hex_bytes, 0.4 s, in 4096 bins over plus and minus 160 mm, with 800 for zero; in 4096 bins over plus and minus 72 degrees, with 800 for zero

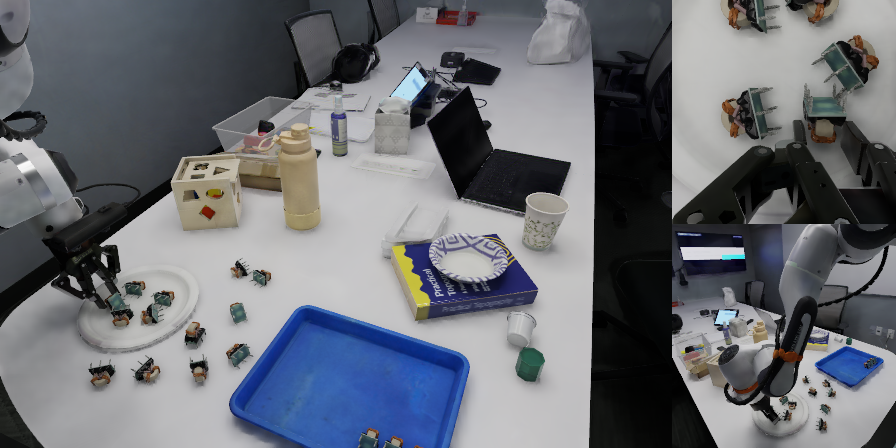R -484 615 661, 28 95 -14, -43 0 -90, 32. Camera 641, -2 56 83, 100 4 0

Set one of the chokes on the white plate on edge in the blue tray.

800800800800800800FFF
